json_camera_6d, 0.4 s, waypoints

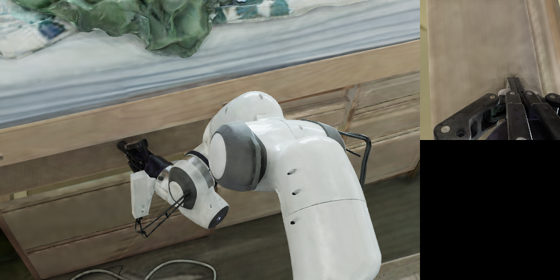R -227 17 1367, -75 -46 49, 6 -77 -63, 0. Camera 661, 0 -63 -78
{"arm": {"position": [-0.227, 0.017, 1.367], "rotation": [-0.664, 0.444, -0.602, 0.059, -0.772, -0.633], "gripper": 0.000}}

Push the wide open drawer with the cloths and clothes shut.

{"arm": {"position": [-0.226, 0.004, 1.371], "rotation": [-0.681, 0.441, -0.585, 0.072, -0.754, -0.653], "gripper": 0.000}}
